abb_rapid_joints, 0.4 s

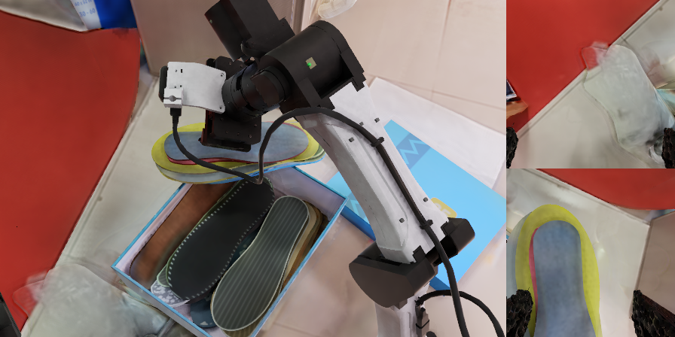R joints 13 112 143 -89 -12 -50, 404 -95 334, 46 32 -83, 84 -45 29, 68. L joints 13 77 99 -83 6 9, 280 282 300, 47 2 -88, 4 -100 0, 94. Camera 29 26 918, 42 -21 -88, -44 -90 1
T_ROB_R: MoveAbsJ [13.4,111.7,142.9,-88.9,-11.6,-49.7], vmax, fine, tool0;
T_ROB_R: g_MoveTo 68.0;
T_ROB_L: MoveAbsJ [13.3,77.5,98.6,-83.0,5.7,9.5], vmax, fine, tool0;
T_ROB_L: g_MoveTo 94.0;

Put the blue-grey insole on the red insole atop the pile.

T_ROB_R: MoveAbsJ [13.5,112.4,143.0,-89.0,-11.6,-49.6], vmax, fine, tool0;
T_ROB_R: g_MoveTo 67.5;
